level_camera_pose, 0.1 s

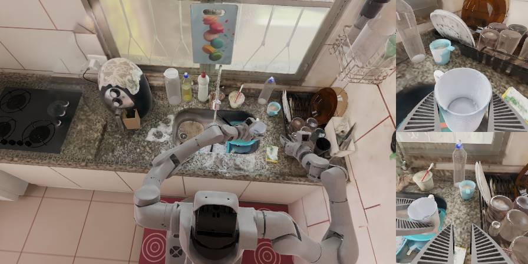R 476 1095 573, -4 65 76, 100 2 3, 31. L 354 1184 666, 66 62 42, 54 -1 -84, 96. Camera 1420, 0 88 48, 100 -1 0
R619774393496565576600502503031 L589796417566562542554499416096

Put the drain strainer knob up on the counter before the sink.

R617779384489564576599504511032 L597795421564562546558500419091
